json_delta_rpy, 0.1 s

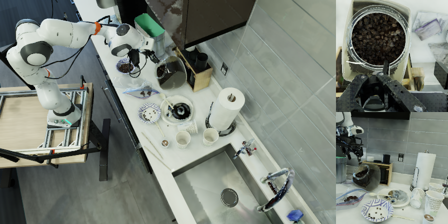R 599 236 229, 44 22 -87, -39 92 4, 69. Camera 625 -707 1307, 2 46 -89, 100 -6 0

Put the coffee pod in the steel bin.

{"arm": {"position": {"x": 1.0, "y": -13.9, "z": -3.7}, "rotation": {"roll": -0.3, "pitch": 0.6, "yaw": -0.5}, "grip": 0.77}}
